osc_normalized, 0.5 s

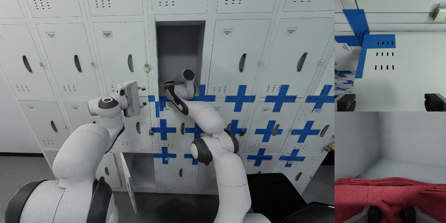R 799 -48 689, 84 29 -46, 32 -95 0, 27. L 486 128 713, 57 -82 0, 0 0 100, 78. Camera -294 -50 1015, 89 5 -45, 5 -100 -1

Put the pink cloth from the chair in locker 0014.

[0.003, -0.003, 0.001, -0.002, -0.004, -0.003, -0.55, 0.000, 0.000, 0.000, 0.000, 0.000, 0.000, -1.00]
